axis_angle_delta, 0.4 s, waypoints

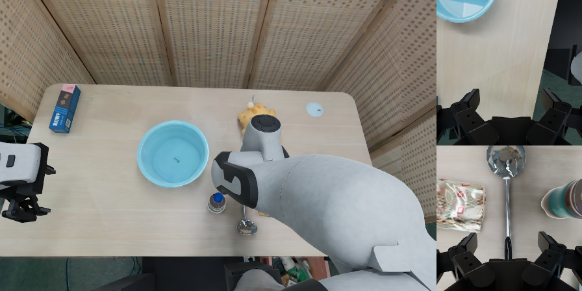R 339 -264 89, -20 2 -98, 9 100 0, 85. L 329 249 319, -1 -3 -100, -100 -1 1, 85. Camera 162 -103 883, 38 -10 -92, -13 -99 5

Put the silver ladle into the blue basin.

right position: -1.5 0.2 -6.6; rotation: -0.72 0.55 -0.42 0.5; gripper: 4.3
